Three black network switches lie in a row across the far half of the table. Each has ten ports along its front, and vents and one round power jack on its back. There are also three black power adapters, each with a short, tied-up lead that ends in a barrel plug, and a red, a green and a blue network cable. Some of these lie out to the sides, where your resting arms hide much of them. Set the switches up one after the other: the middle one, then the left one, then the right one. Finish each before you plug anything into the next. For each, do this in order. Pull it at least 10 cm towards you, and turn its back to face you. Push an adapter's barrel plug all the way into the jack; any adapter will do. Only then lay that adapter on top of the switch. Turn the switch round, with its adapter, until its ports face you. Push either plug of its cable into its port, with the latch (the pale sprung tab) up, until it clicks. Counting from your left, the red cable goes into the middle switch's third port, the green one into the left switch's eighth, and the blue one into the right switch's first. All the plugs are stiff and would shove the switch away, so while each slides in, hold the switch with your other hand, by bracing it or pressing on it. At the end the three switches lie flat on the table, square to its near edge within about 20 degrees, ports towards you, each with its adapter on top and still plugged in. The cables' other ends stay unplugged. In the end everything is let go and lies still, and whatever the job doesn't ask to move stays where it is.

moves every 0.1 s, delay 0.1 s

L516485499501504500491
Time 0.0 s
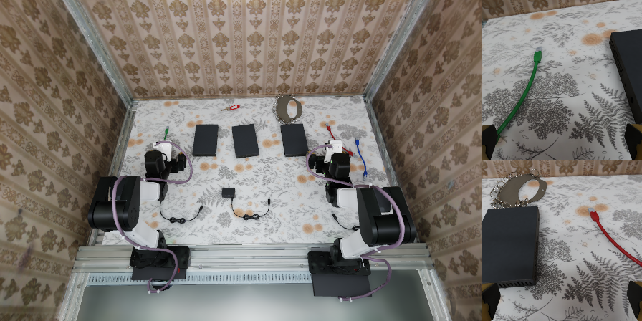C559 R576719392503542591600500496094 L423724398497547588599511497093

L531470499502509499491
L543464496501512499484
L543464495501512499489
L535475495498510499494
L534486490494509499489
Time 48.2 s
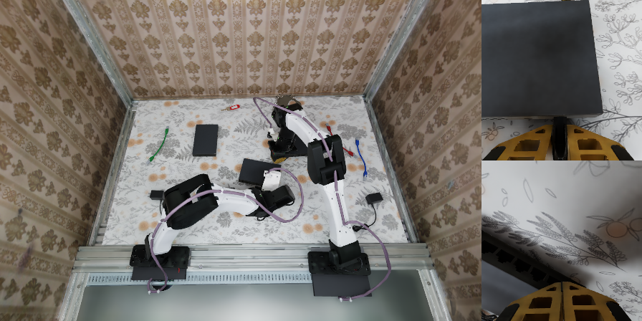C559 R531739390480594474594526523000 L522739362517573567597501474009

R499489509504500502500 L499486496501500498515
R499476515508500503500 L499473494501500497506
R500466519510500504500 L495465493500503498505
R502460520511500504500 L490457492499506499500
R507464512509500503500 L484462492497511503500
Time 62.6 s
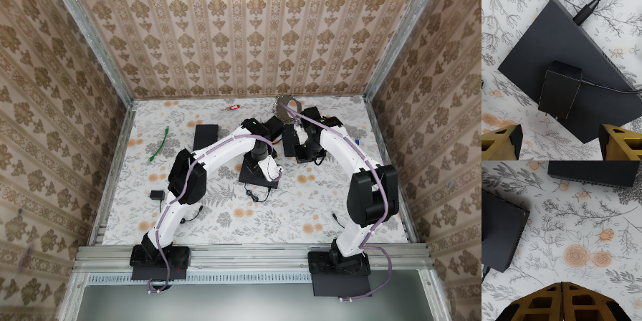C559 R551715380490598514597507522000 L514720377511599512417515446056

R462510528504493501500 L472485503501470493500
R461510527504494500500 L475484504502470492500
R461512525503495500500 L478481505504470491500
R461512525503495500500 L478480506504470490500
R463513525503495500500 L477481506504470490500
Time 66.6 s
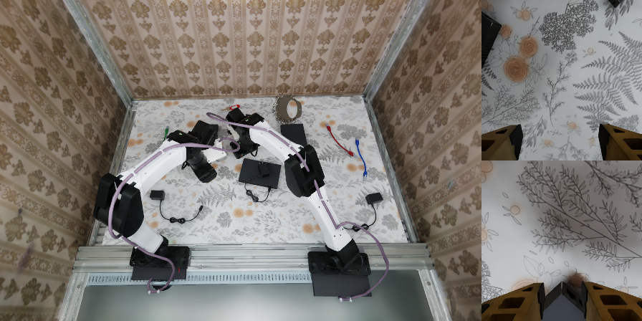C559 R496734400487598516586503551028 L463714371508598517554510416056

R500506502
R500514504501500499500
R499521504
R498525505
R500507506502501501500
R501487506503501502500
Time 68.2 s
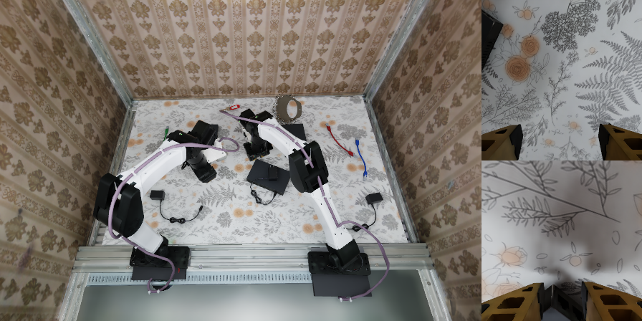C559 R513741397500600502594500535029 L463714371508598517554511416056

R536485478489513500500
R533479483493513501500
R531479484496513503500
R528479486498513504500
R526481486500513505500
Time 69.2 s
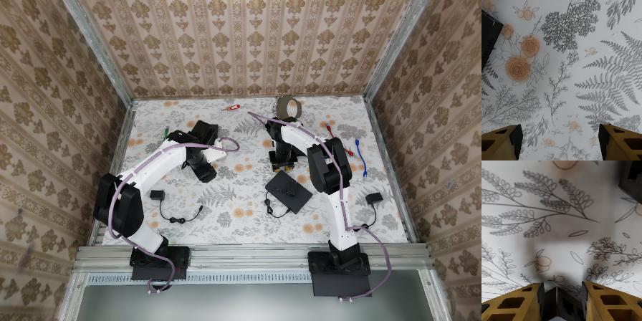C559 R538742382505599486600497508029 L463714371508598517554511416056

R502482503504505506500
R499481505504504506500
R499476503502503505500
R499472500501502504500
R501463494498501502500
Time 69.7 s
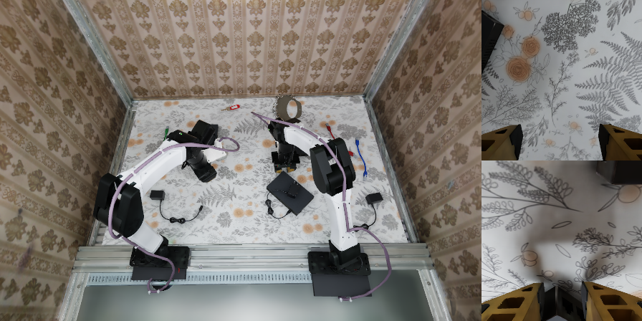C559 R539742381504599486600497505029 L463714371508598518554511416056

R502455489496500501500
R502459489496500501500
R502467490497500502500
R502474492
R501477495
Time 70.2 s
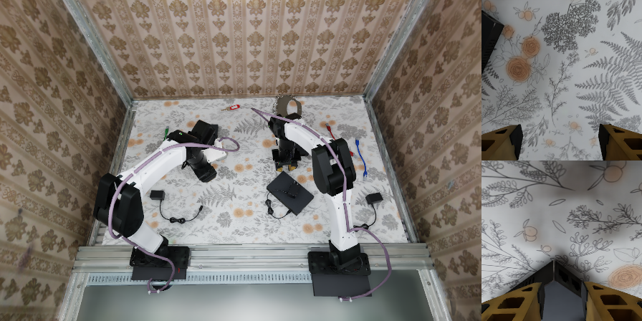C559 R540736380506598482600495505029 L463714371508598518554511416056

R500477497501501503500
R500477498501501503500
R499480499501501503500
R498486499501500503500
R499495498
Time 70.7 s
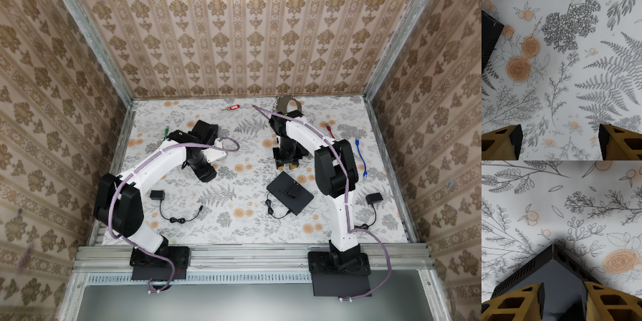C559 R540731379505598483600496505029 L463714371508598518554511416056

R500501498
R501503499
R501503500
R501503500
R501503500
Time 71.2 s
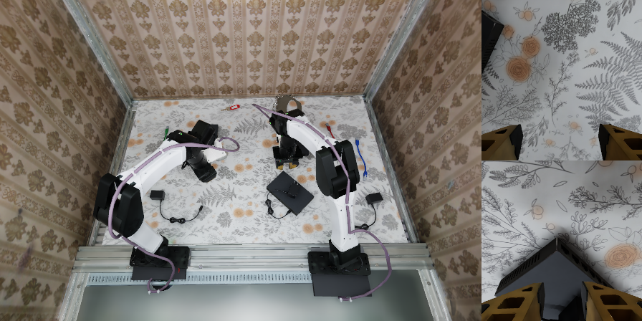C559 R539730379503598483600498505029 L463714371508598518554511416056

R501503500
R501503500
R501503500
R501503500
R500503500
R500503500
R500503500
R500503500
R500503500
R500502500
R500502500
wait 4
R505498497502493501500 L495500499500496500500
R510494492503485502500 L491499498499492499500
R515489489505479504500 L487498497499488499500
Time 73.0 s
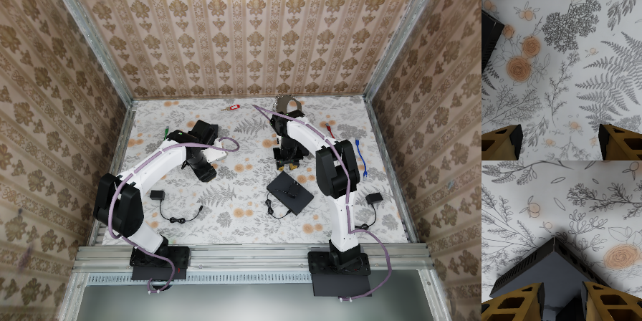C559 R540732377504598481600498508029 L463714371508598518554511417056

R516480492508475506500 L485498496499486498500
R515477496511474507500 L484498493499485498500
R514481496511472506500 L483500491498485498500
R514486494510472505500 L482504489497485499500
R515489494509471505500 L482505488496485499500
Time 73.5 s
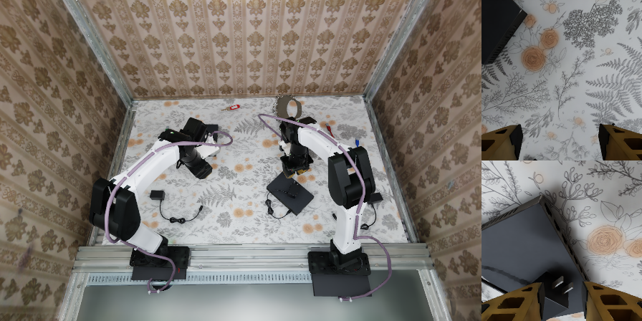C559 R546728370502599484594504535029 L458711373508597521566511426056

R515489495510471505500 L482506487496485499500
R516490496510471505500 L482505487496484499500
R515490496510471505500 L482505486496484499500
R515490496510471506500 L482505487496484499500
R514491496510471506500 L482505487495485499500
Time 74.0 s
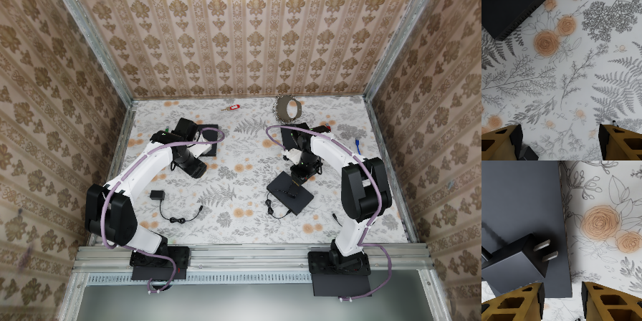C559 R553727364500599490577506564029 L452710372507597522578508438056

R514491495510471506500 L482505487495485499500
R512491495510471506500 L483506486495485499500
R511492494510471507500 L483506485495485499500
R510493494509471507500 L484506485495485498500
R510495493509470507500 L483505486496485498500
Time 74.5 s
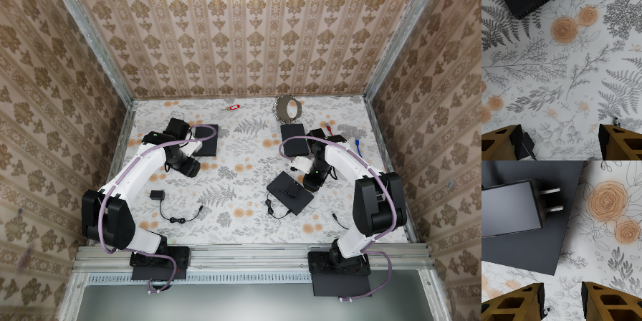C559 R561727358497600495552506585029 L446709371505597522588506452056

R510497493509470507500 L484506486496485498500
R510500493509470507500 L484506486495485498500
R508502494509471507500 L485506486495485498500
R506504496508474507500 L486506486495485498500
R502502500508480506500 L490506486496489499500
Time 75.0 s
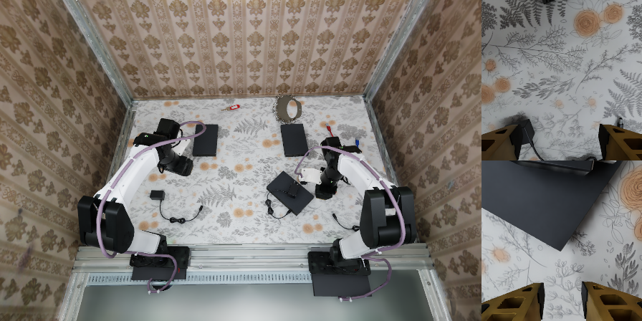C559 R567729352492600498522504597029 L439708371504597522595504468056

R498502504507486505500 L492506487496491499500
R494502507506491504500 L494507488495493499500
R494503507505494503500 L494508488495493499500
R494504506504496503500 L495508488496494499500
R494506505503497503500 L495507489496494499500
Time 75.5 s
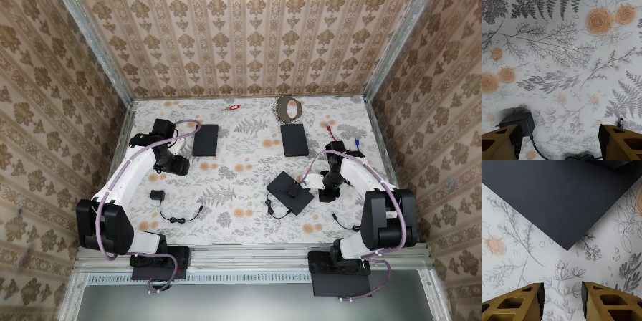C559 R568731351489599499508502600029 L436708370503597522597503476056

R494507505502497503500 L495507488496494499500
R494507505502498503500 L496507489496494499500
R494505504501498503500 L497507489496496499500
R494503503501499503500 L498507489496497499500
R495501503 L499507489496497499500
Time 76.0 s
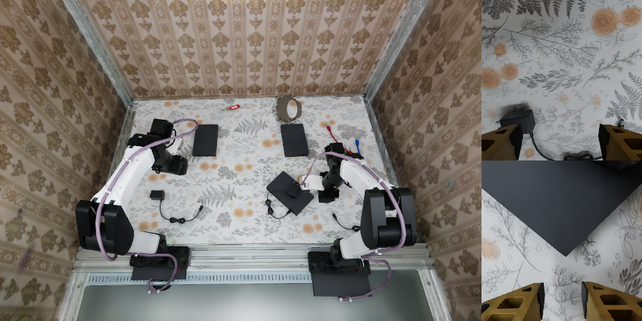C559 R568734351489599500506500600029 L435708370502598522598502480056

R495501503 L500507489496498499500
R495501502 L500507489496498499500
R495501502 L500506490497498499500
R496501502 L501504494
R497501501 L501502497
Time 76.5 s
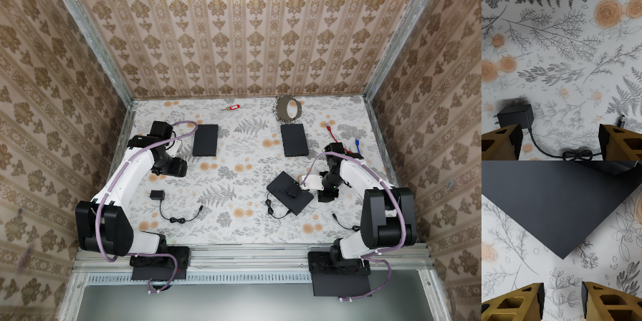C559 R567734352487599501506500600029 L434709367502598520598502482056

R498501501
hold
hold
hold
hold
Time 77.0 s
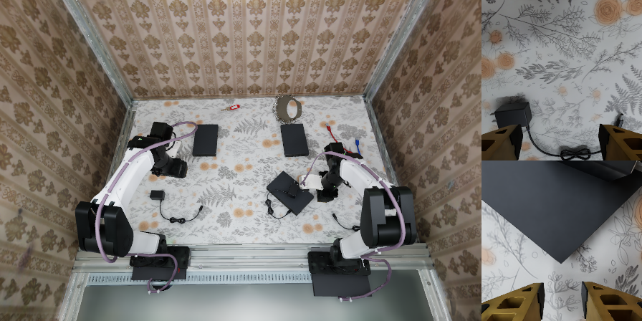C559 R566734352486599501506500600029 L435709367503598519599501483056

R497508500500498500500
R494516500
R494522500500497500500
R493522502
R493507506504500501500
